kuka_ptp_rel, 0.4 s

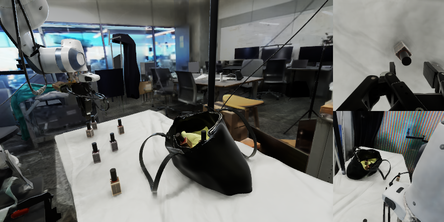R joints -13 25 61 -120 -28 130 53, 406 405 116, 0 1 -100, -18 98 1, 46. Camera 322 -469 389, 50 80 -32, 84 -55 -5

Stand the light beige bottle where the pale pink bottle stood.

PTP_REL {A1 3.97, A2 3.45, A3 -4.83, A4 -0.45, A5 -4.02, A6 3.37, A7 2.52}
GRIP(46.1)
